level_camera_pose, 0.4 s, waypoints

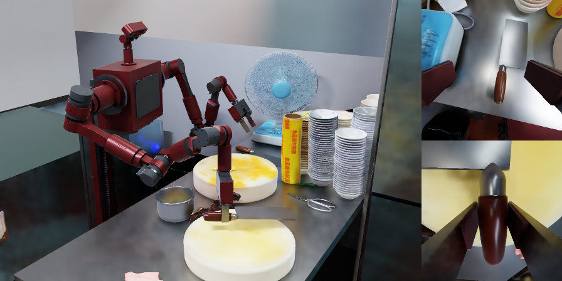R 48 757 1314, 1 99 -16, 7 -16 -98, 32. L 210 733 2216, 53 82 -21, -37 0 -93, 92. Camera 874, 0 34 94, 100 0 0
R512689578501599484507484402032 L553683804553582479463500407092

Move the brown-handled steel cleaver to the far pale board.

R501689563498599484488484402000 L553683804553582479463500407091
